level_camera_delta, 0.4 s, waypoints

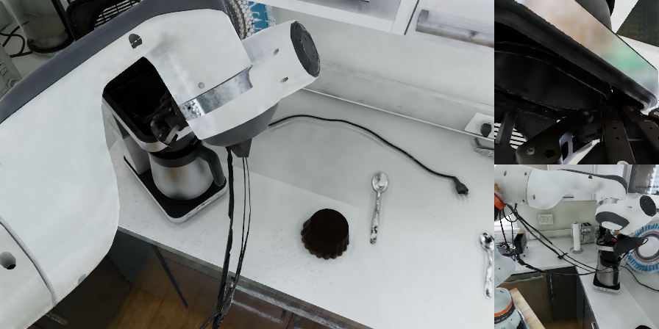R -172 507 443, -70 67 25, -18 17 -97, 3. Camera 847, 0 82 57, 100 0 0

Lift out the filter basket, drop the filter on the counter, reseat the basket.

R498505504500501497497
